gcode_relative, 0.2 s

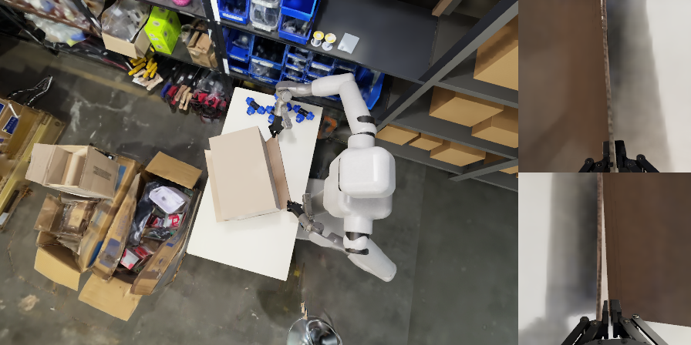R 354 -322 155, 8 68 -73, 86 31 39, 3. L 222 46 152, 50 -59 -63, -86 -32 -39, 3. Camera 369 239 1588, 3 -23 -97, -99 -14 0

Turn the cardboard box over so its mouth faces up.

T1 G91 G1 X2.4 Y4.5 Z7.6 A0.2 B-0.9 C-0.9 S0.0
T2 G91 G1 X7.3 Y7.0 Z7.4 A0.1 B-0.5 C-0.7 S0.0
